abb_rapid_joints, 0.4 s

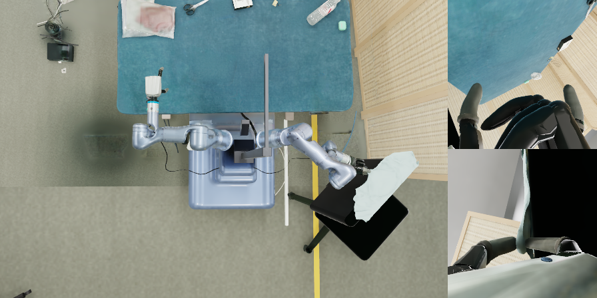R joints -59 -61 57 -129 1 73 129, -173 -653 271, -43 -78 46, -23 -40 -89, 8, tips 0 100 110, -14 113 139, -27 84 109, -35 83 78, -49 86 64. L joints -3 -61 -3 -94 89 88 -1, 320 411 205, 47 -67 -57, 85 18 50, 98, tips 30 66 140, 39 151 145, 49 71 98, 49 79 70, 61 81 55. Camera -123 196 1939, 4 -6 -100, -1 -100 6
T_ROB_R: MoveAbsJ [-58.8,-61.1,57.4,-128.7,0.6,73.4,129.5], vmax, fine, tool0;
T_ROB_R: g_MoveTo 7.9;
T_ROB_R: Set_thumb [-0.3,100.3,109.9];
T_ROB_R: Set_index [-13.9,113.3,139.3];
T_ROB_R: Set_middle [-27.3,83.9,108.7];
T_ROB_R: Set_ring [-35.5,82.8,78.0];
T_ROB_R: Set_little [-49.4,86.5,64.0];
T_ROB_L: MoveAbsJ [-3.0,-61.1,-3.5,-94.4,88.7,87.7,-1.5], vmax, fine, tool0;
T_ROB_L: g_MoveTo 98.0;
T_ROB_L: Set_thumb [29.6,66.3,139.9];
T_ROB_L: Set_index [38.8,151.4,144.7];
T_ROB_L: Set_middle [48.8,70.6,97.5];
T_ROB_L: Set_ring [49.4,79.1,70.0];
T_ROB_L: Set_little [60.5,81.4,54.8];

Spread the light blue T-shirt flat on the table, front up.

T_ROB_R: MoveAbsJ [-60.6,-48.3,66.0,-129.0,13.1,68.7,128.4], vmax, fine, tool0;
T_ROB_R: g_MoveTo 0.0;
T_ROB_R: Set_thumb [-0.3,100.2,109.9];
